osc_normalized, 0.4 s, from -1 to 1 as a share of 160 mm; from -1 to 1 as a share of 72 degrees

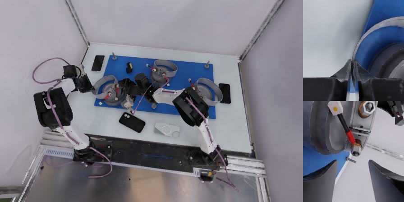R 381 171 117, 20 88 -42, 0 43 90, 57. L 396 374 55, 57 -12 -81, 23 -92 30, 5. Camera -149 -25 937, 47 3 -88, 3 -100 -1

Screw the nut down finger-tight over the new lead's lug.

[0.013, 0.041, -0.015, -0.008, -0.038, 0.019, -0.30, 0.000, 0.000, 0.000, 0.000, 0.000, 0.000, 1.00]
